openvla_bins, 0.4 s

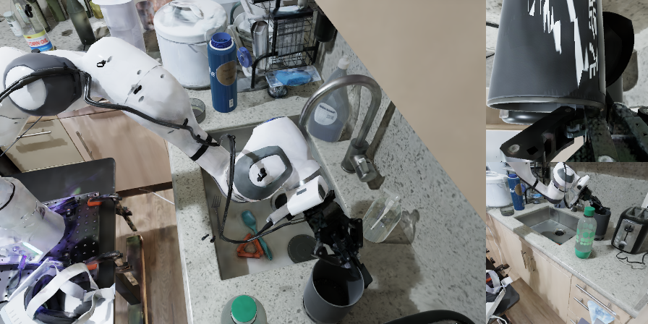R 228 217 659, 50 86 3, 79 -47 38, 9. Camera 822, 0 -62 -79

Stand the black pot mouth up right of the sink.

128 128 128 128 128 128 0
